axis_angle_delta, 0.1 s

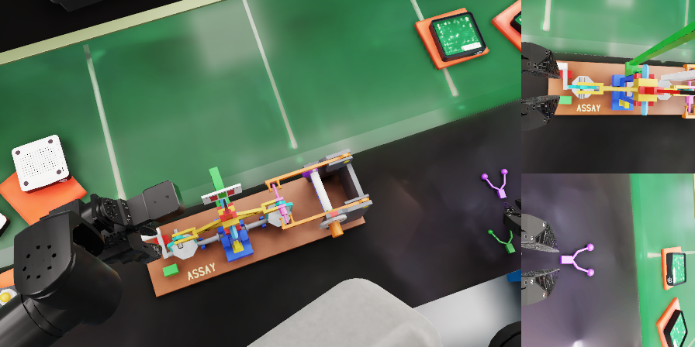R 237 -544 32, 73 -6 -68, -9 -100 -1, 21. L 372 159 182, 0 -25 -97, -100 -2 0, 21. Camera 153 38 1142, 28 -9 -96, -32 -95 0

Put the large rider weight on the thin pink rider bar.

right position: 0.3 0.1 -0.2; gripper: 2.7
left position: 0.0 0.0 0.0; gripper: 2.2
